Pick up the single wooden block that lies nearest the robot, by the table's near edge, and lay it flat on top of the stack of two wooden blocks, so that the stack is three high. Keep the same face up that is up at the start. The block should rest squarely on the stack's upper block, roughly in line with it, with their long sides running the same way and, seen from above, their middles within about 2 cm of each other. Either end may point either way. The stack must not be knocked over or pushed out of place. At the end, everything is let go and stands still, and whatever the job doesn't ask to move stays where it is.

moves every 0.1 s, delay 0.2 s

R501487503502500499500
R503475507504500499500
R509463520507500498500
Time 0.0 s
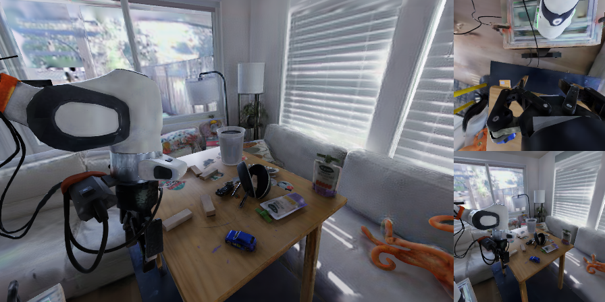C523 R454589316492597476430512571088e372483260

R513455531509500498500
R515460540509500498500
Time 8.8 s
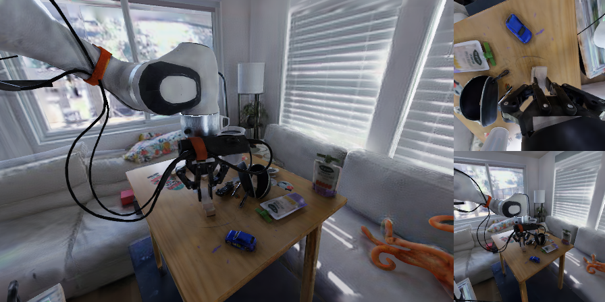C523 R483579354499600497405498469025e400476278

R503495507504496499490
R501495506503497499490
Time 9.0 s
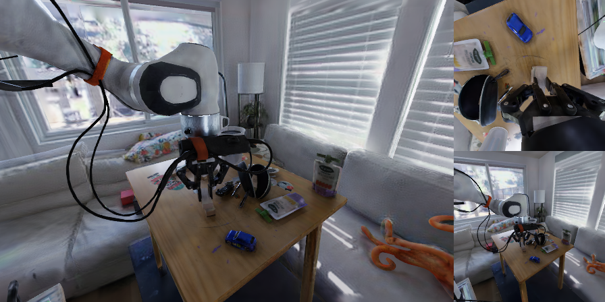C523 R484579355499600498405498468025e401476278

R499496504502498499490
R498497502
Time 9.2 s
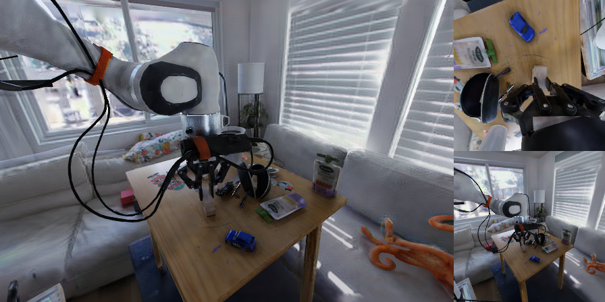C523 R484578355500600498406499466025e401476278

R498498500
R498499499
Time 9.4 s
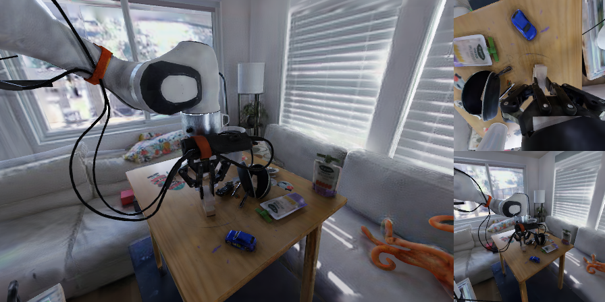C523 R484578356500600499406500466025e401476278

R498500499
R498500499
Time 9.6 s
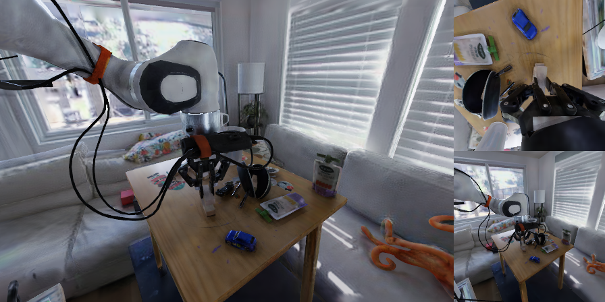C523 R485577356500600499406500465025e401476278

R498501499
R498502499
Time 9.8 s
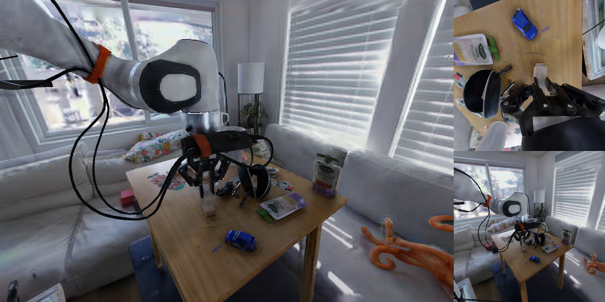C523 R485577356500600500406500465025e401476278

R498502499
R498502499
hold
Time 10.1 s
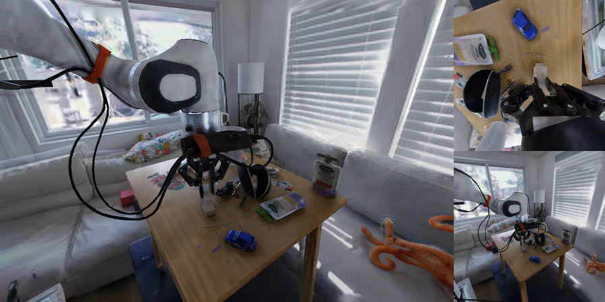C523 R484578356500600499406500465025e400476277

hold
hold
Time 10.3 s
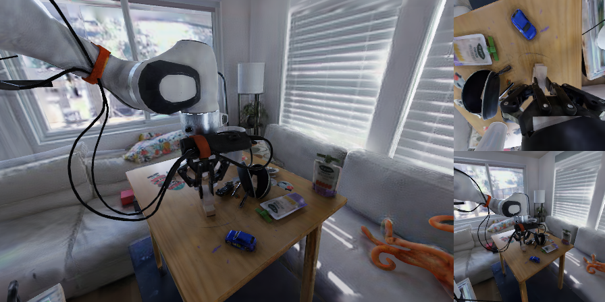C523 R484578356500600499406500465025e400476277

hold
hold
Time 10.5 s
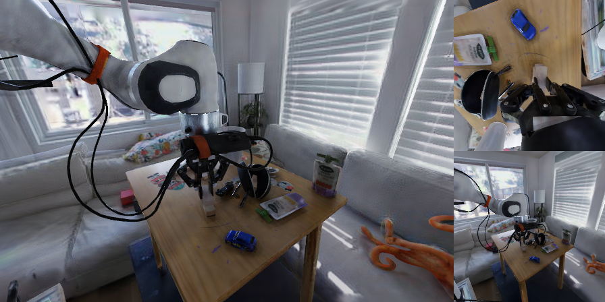C523 R484578356500600500406500465025e400476277

R501503500
R501506500
R501509500
R501509500
R502510500
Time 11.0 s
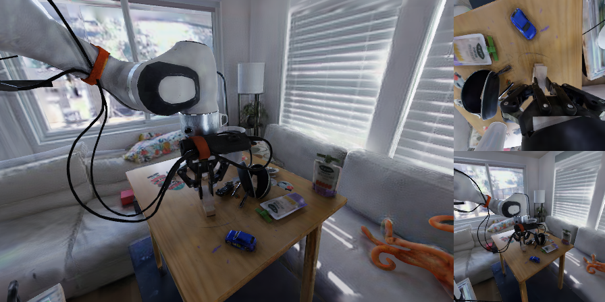C523 R484579356500600500406500465025e400476277

R502511500
R503510500
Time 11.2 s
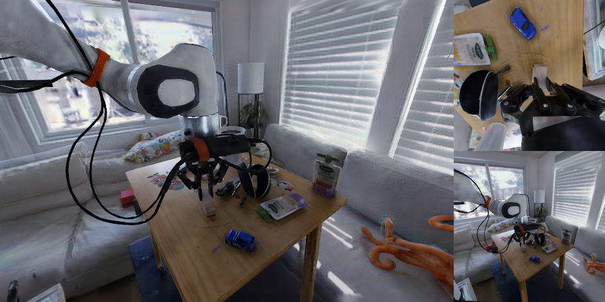C523 R484580356500600500406500465025e400476277

R503508500
R504506501
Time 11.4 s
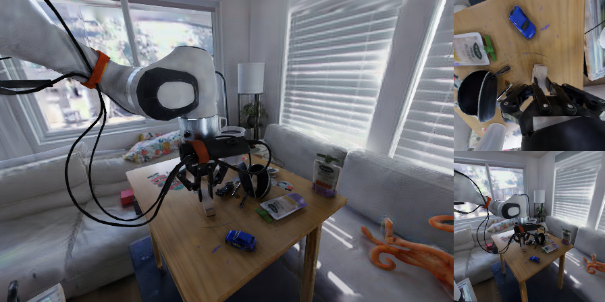C523 R483581356500600500406501465025e400476277

R504504501
R504504501
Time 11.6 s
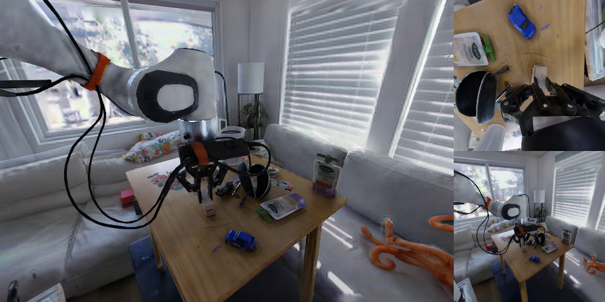C523 R483581356500600500406501465025e400476277

R504503501
R503502501
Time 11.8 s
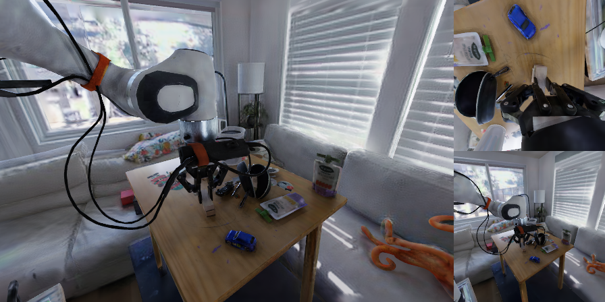C523 R483582356500600500406500465025e401476278

R503501501
R502501501
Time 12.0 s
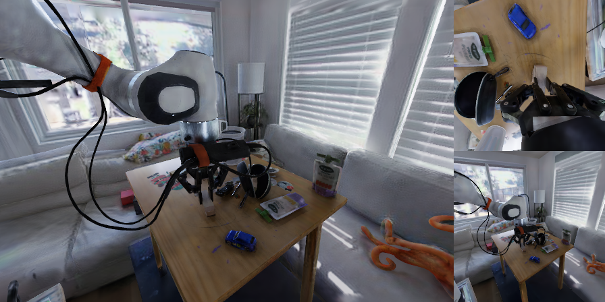C523 R484582356500600500406500465025e401476278

R502501501
hold
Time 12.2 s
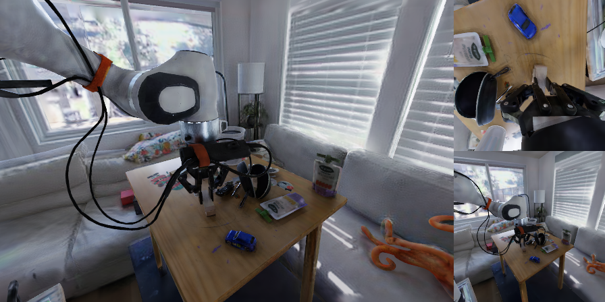C523 R484582356500600500406500466025e401476278

R500501500500500501525
R499501500500500501525
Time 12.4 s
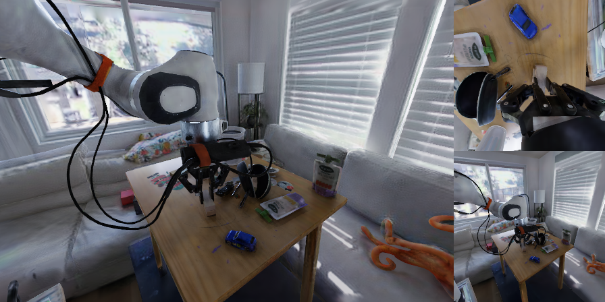C523 R484582356500600500406500466025e401476278

R499501500500500501525
R499499500500500500516
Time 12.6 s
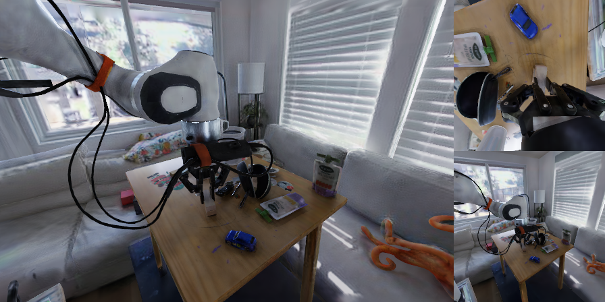C523 R485582356500600500406500466034e402476279

R499497501501500500506
R499495501
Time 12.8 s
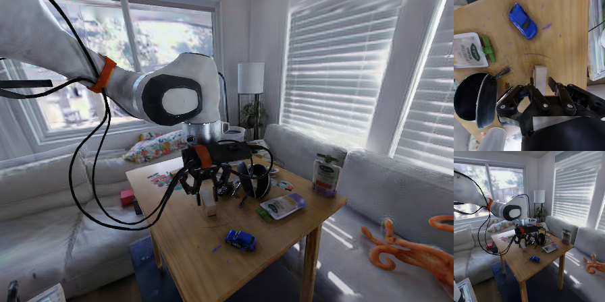C523 R484583356500600499406499466050e402476279

R499496500
R499497499
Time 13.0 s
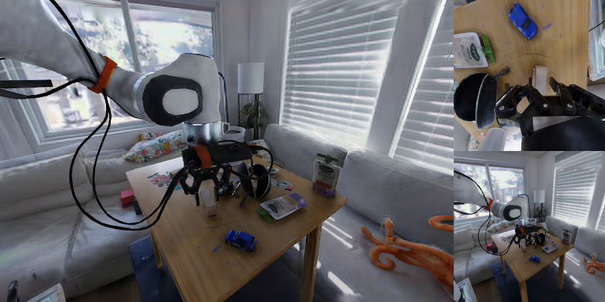C523 R485583356500600500406499466050e402476279

R498497499
R498498499
